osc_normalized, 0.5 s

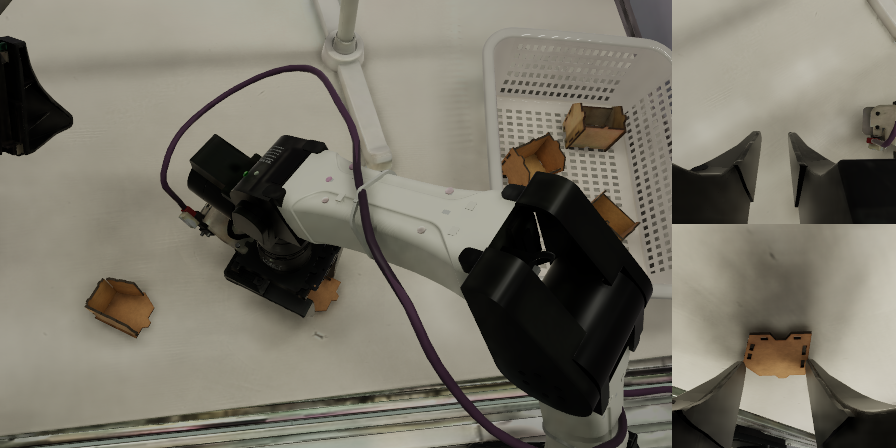R 214 -33 16, -2 -4 -100, 88 -47 0, 51. L 350 236 183, 66 -46 -60, -42 -88 21, 22. Camera 21 5 719, 37 -9 -93, -2 -100 9

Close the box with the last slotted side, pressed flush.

[0.077, 0.078, 0.221, 0.421, -0.118, -0.306, 0.08, 0.000, 0.000, 0.000, 0.000, 0.000, 0.000, 0.40]
